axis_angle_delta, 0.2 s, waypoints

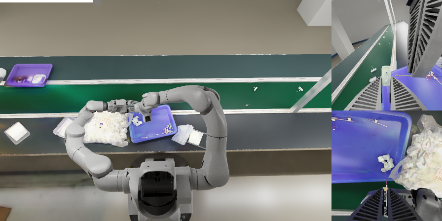R 525 134 195, 38 28 -88, -32 93 15, 7. L 587 123 160, 21 -92 -32, -95 -12 -30, 17. Camera -183 -16 1326, 53 -2 -85, -2 -100 1

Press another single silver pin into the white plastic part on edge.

right position: 1.1 0.8 1.3; rotation: -0.10 -0.31 0.95 14.3; gripper: 0.0
left position: 0.0 0.0 0.0; gripper: 0.0
